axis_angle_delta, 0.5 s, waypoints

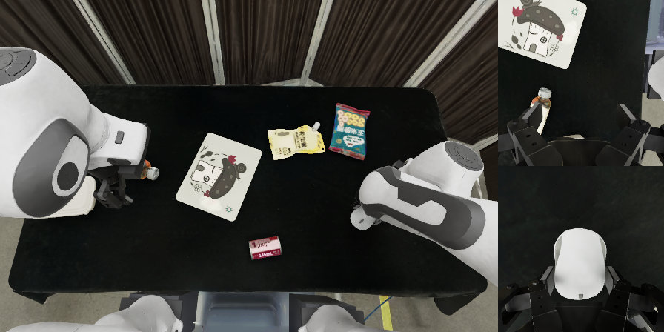R 316 -344 88, -12 12 -99, -63 -78 -1, 57. L 319 243 298, -3 -1 -100, -100 1 3, 85. Camera 152 -13 838, 36 1 -93, 5 -100 0

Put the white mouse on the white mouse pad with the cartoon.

right position: -0.8 -0.3 0.9; rotation: -0.34 0.80 -0.49 1.3; gripper: 1.7
